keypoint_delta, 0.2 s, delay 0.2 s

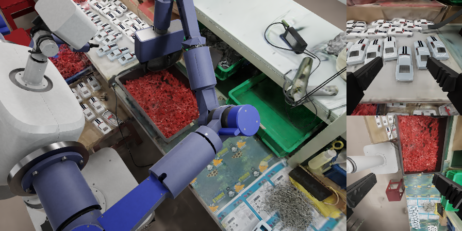R -50 600 554, -13 99 2, 86 10 50, 82. L -433 920 1015, 68 54 50, 59 0 -81, 64. Camera 1023, 1 86 51, 100 -1 0

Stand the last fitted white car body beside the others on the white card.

done
